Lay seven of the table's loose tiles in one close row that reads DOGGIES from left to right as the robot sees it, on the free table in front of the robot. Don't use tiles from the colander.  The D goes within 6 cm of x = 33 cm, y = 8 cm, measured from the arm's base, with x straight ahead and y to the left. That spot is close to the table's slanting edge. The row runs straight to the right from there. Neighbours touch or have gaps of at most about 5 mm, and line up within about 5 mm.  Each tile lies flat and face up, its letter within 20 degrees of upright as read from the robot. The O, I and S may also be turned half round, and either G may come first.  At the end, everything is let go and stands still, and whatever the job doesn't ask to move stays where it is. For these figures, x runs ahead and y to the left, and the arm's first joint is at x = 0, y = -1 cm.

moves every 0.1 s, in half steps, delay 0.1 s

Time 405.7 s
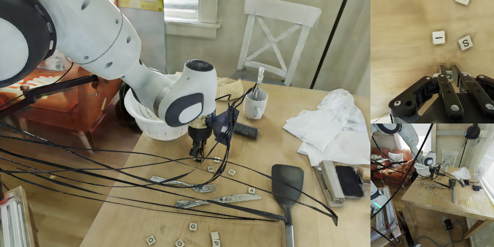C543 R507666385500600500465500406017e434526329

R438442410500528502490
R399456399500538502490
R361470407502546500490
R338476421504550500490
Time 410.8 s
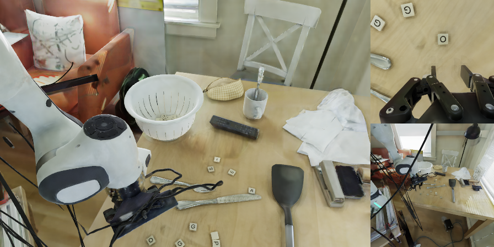C543 R464662328501600501414501449046e410501305

R541506449
R528508472
R519510485
R512510493
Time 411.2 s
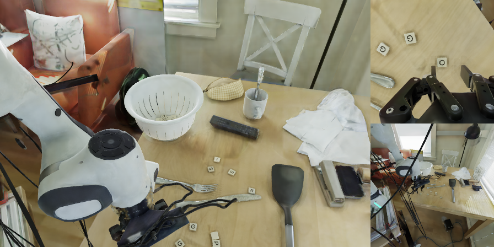C543 R469661320502600501414502449046e412501302

R510512497
R508510499
R508510499
R508510499
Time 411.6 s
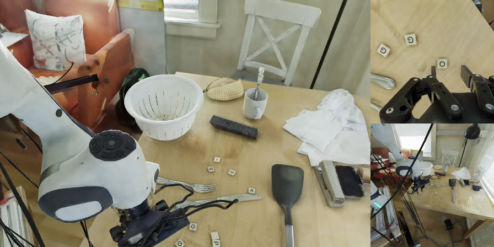C543 R469661319502600501414502448046e412501302

R508510499
R506508498
R504506498
hold
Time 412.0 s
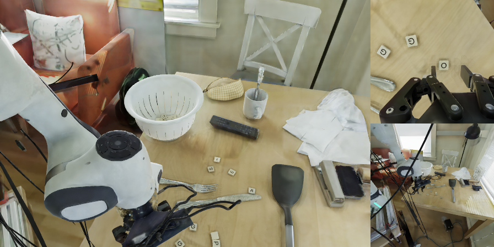C543 R470662319500600500414500448046e413502303

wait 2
R498496500
R498496500
R498496500
R498496502
R498496502
R498496502
R498496502
R498496502500506500490
R498496502500510500490
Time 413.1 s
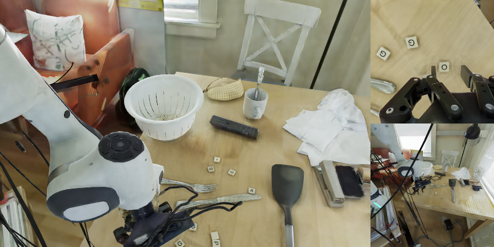C543 R471663319500600500414500448045e414502303

R498496500500536500492
R498496502500560500500
R496498504500590500500
R496498506500608500500
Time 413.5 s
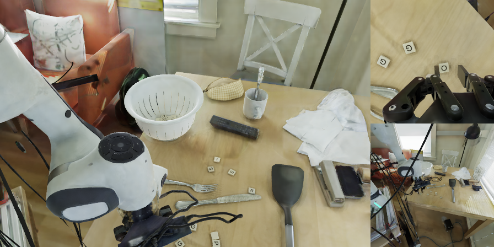C543 R471663319500600500407500464036e414502304

R496498506500622500500
R498498504500628500500
R498498504500630500500
R500500502500630500500
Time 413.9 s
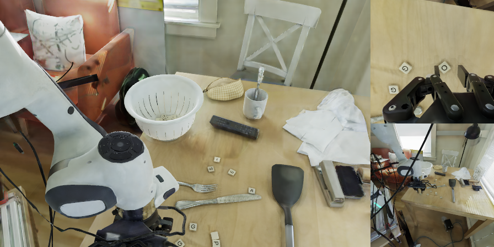C543 R470663319500600500402500521036e413502305

R500502502498622500500
R500506502498612500500
R502514502498586500500
R502524500498562500500
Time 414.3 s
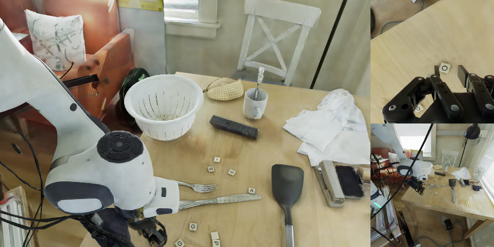C543 R470662320500600501430499572036e412502307

R504528498498538500500
R506530496496522500500
R510530497496512498500
R512530497496508498500
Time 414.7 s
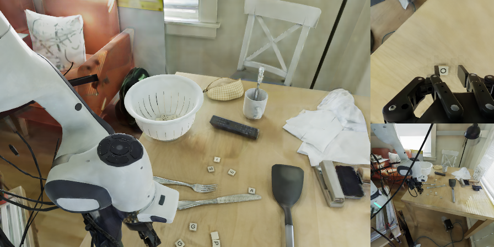C543 R469664320499600502444498583036e413503309

R514528495496508496500
R514526495496506496500
R514522493496504496500
R512518495
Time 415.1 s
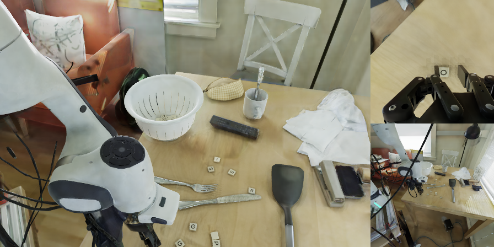C543 R469666320498600501446498584036e414504310

R512516495
R512514495
R512514495
R510514495
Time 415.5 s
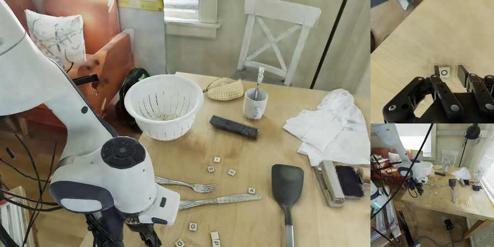C543 R469667320499600501446499584036e415504311

R506510498
R504506500
hold
hold
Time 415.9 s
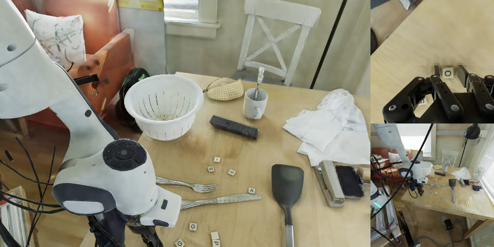C543 R470668320500600499447501585036e417506312

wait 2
R498496500
R498496500
R498496500
R498496500
R498496500
R498496500
R498496500502500500464
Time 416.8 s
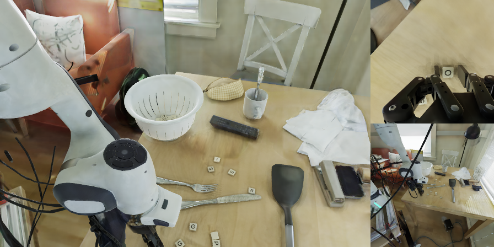C543 R470668320500600499447501585036e417506312

R498496500502500500464
R498496500502500500467
R498498500502500500477
R496498500500500500483
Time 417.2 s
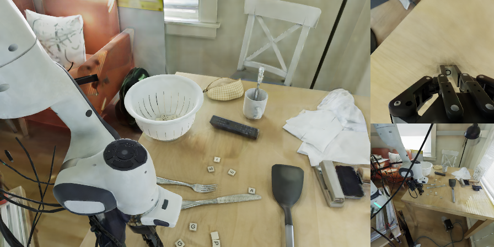C543 R471668320500600500447500585017e417506312

R496500498500500500483
R496500498500500500483
R496500498
hold
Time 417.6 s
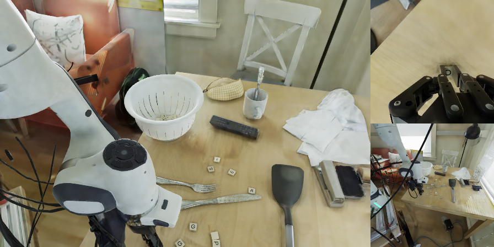C543 R470668320500600500447500585017e417505312

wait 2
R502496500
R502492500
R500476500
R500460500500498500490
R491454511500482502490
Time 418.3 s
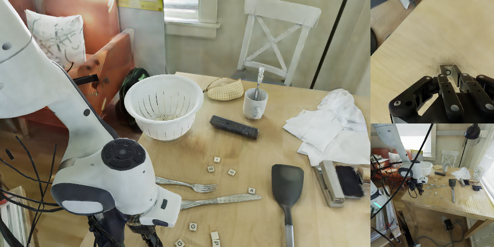C543 R471667320501600500447501585017e416505311

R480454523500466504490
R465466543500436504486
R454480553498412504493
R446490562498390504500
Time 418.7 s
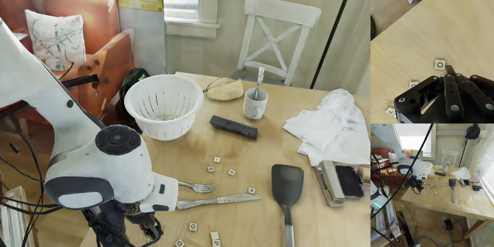C543 R469661324502600500431501572000e410501308

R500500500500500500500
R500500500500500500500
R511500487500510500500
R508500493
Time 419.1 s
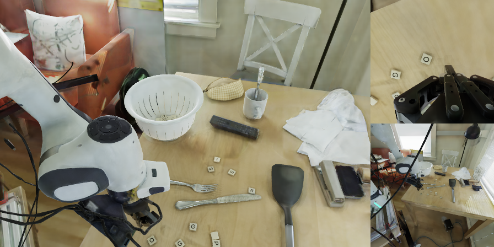C543 R466660328501600501418500557001e408500307

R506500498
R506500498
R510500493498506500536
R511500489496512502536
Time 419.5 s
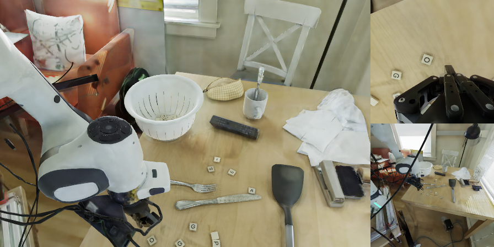C543 R466660327501600501418500558002e408500307

R522508474496534502533
R532514464498552502524
R533528462498558504514
R535544459496556504505
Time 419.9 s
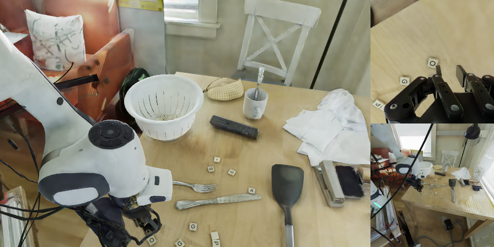C543 R468660324502600501428500570034e409501306

R528548472496540504500
R521548487494526502500
R516544497494516502500
R512538501496510500500
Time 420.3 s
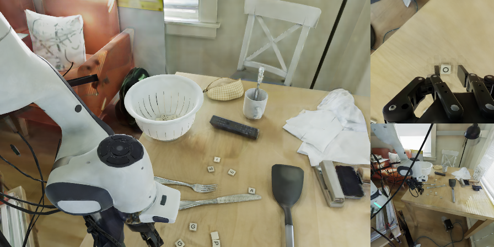C543 R470664319500600501442499582036e413503308

R512532503496506500500
R510528503
R510522501
R510520501
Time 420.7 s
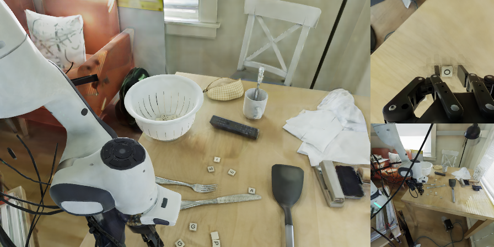C543 R471666319500600500444500583036e416504310

R510516501
R510516501
R510516501
R510516501
R508514501
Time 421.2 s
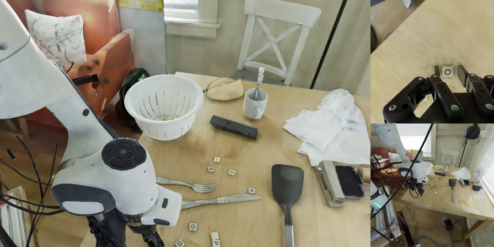C543 R471667319500600500444500583036e417505311

R506512502
R504508502
R500502502
hold
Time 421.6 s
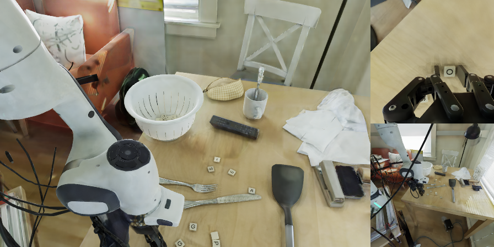C543 R472669320500600499445501583036e418506312

hold
hold
R498500500500500500464
R498500500500500500464
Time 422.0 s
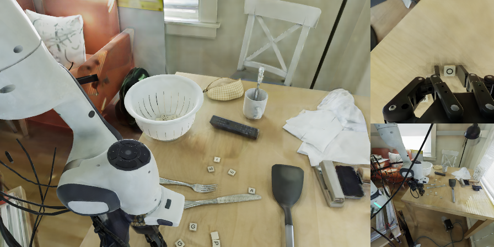C543 R472669320500600499445501584035e418506312

R496498498500500500467
R494496496500500502477
R494496496500500502483
R494496496500500502483
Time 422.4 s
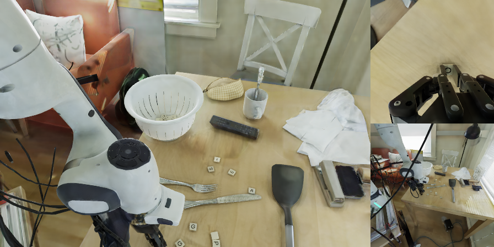C543 R472668320500600499445501584017e418506312

R494496496500500502483
R494496496
R494496496
R494496496
R494496496
R494490498
R494486498
R494468502500496500490
R496452506
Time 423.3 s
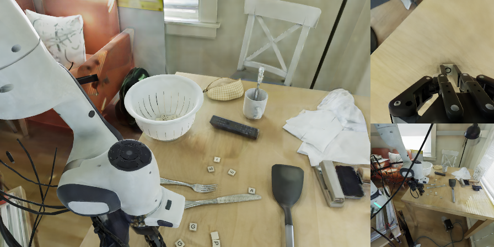C543 R472668319499600499446501584017e418506312

R486446523502474498490
R475446538504454500490
R456460559504422500490
R445472572504394500490
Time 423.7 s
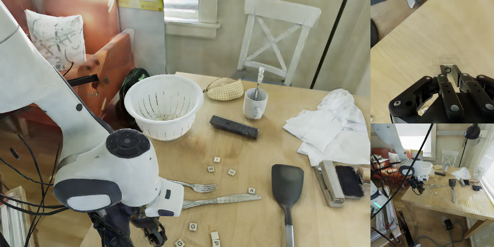C543 R471663321500600497435502576017e413503310

R437482580504374500490
R436488585504364500490
R442488584504364500490
R445488582506364498490
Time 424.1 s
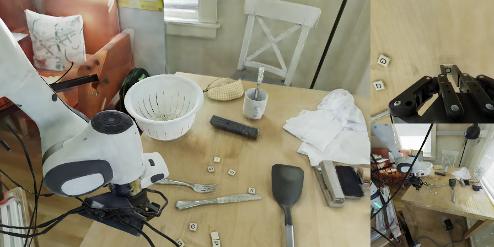C543 R462662332499600498404499527017e409501309

R455494573506380498490
R462500563506392496490
R475516546506418496490
R486530533506436496490
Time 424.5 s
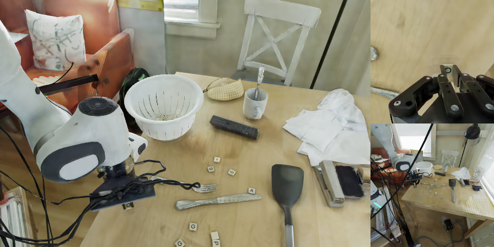C543 R454662343498600498405498470017e407501311

R495536520504458496490
R503536512504474498490
R507526508504484498490
R511516509504488498490
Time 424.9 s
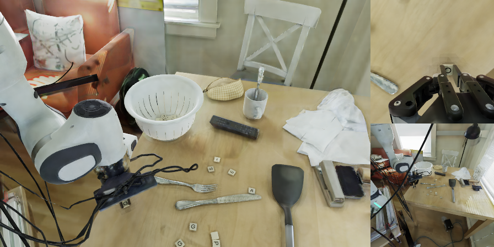C543 R451666345499600499412498452017e409502314

R513510515504492496490
R513506519504492496490
R510506523504492496490
R506506526504492496490
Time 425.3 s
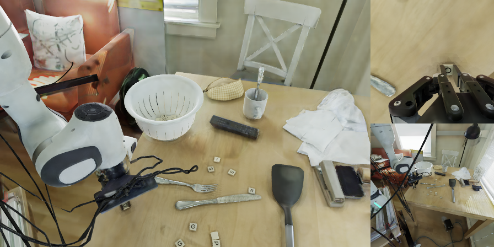C543 R451667345499600499413498451017e410503315

R504506528504492496490
R504506528504494496490
R506504526504494496490
R506504524504496496490
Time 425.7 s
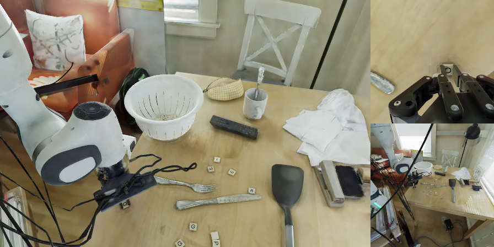C543 R450667346499600499414498450017e410504315

R507504522
R507504520
R509504519
R509504519
